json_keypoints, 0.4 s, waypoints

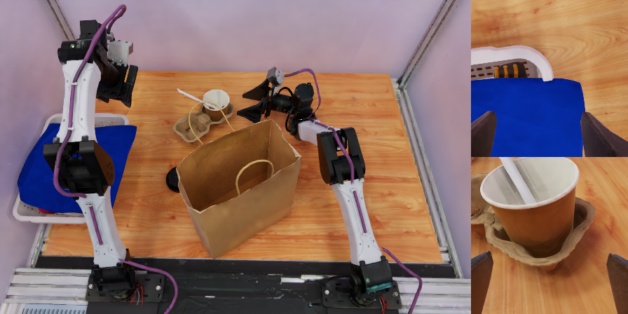R 569 4 80, 20 98 8, 97 -18 -15, 85. L 467 360 210, 43 0 -90, -17 -98 -8, 60. Camera -162 11 959, 51 2 -86, 2 -100 0
{"right": {"points": [545.3, -113.6, 70.1, 518.2, 13.3, 87.7, 619.9, -6.0, 72.4]}, "left": {"points": [415.2, 360.5, 318.0, 460.5, 320.8, 206.7, 474.2, 399.5, 213.1]}}

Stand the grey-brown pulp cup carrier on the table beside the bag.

{"right": {"points": [548.9, -118.0, 92.4, 519.3, 8.6, 109.8, 622.9, -9.9, 98.7]}, "left": {"points": [415.5, 360.6, 318.1, 460.8, 320.9, 206.8, 474.4, 399.4, 213.2]}}
